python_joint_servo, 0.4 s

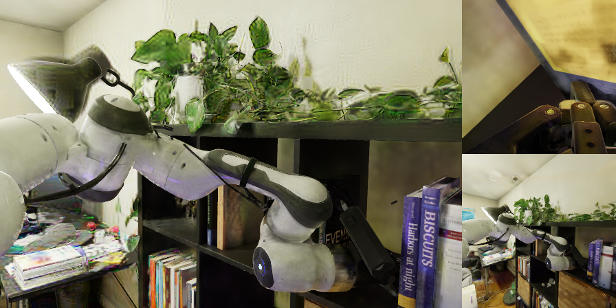R joints 41 75 -66 -101 -157 149 82, 753 -276 62, 86 -49 -12, -46 -69 -56, 0. Camera 23 -448 346, 72 69 -7, 70 -72 1
arm.servo_j([0.707, 1.313, -1.153, -1.756, -2.744, 2.603, 1.440])
arm.gripper.move(0.000)

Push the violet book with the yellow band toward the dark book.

arm.servo_j([0.696, 1.310, -1.151, -1.733, -2.730, 2.627, 1.424])
